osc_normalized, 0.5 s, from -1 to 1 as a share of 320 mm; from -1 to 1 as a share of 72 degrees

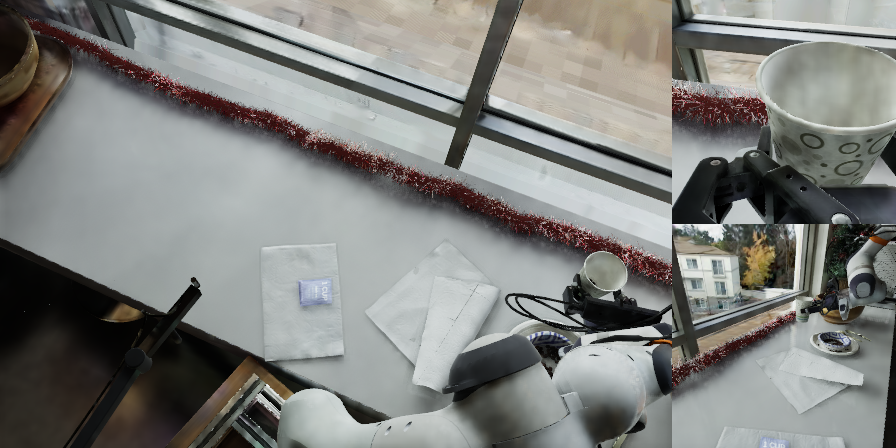R 678 -209 142, 84 42 -36, 45 -89 2, 77. Camera -19 -36 1270, 36 27 -89, 63 -78 1

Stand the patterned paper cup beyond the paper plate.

[0.015, -0.051, -0.159, -0.002, 0.004, -0.010, -0.78]
